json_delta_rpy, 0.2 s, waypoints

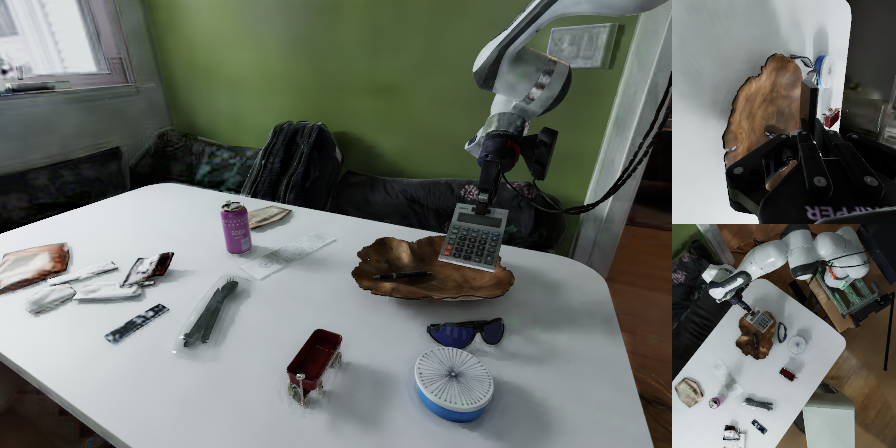R 563 -57 151, -24 73 -64, -19 62 77, 11. Camera 253 569 431, 71 -57 -43, -64 -77 -3

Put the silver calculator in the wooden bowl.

{"arm": {"position": {"x": 30.0, "y": 6.8, "z": -21.8}, "rotation": {"roll": 1.6, "pitch": -0.1, "yaw": -1.0}, "grip": 0.00}}
